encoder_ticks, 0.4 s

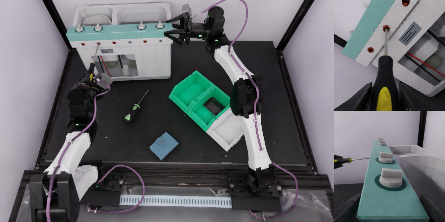R joints 20 146 137 14 -68 6, 540 51 311, 4 100 3, 100 -4 -1, 57. L joints 4 54 22 28 -5 55, 343 341 255, 99 15 -7, 3 -58 -81, 27. Camera -176 22 955, 47 3 -88, 4 -100 -1
2272,3714,3609,2210,1272,2111,57,2097,2662,2300,2369,1989,2669,27

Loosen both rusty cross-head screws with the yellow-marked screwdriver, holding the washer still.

2272,3714,3609,2210,1272,2111,51,2098,2659,2283,2443,2072,2675,24
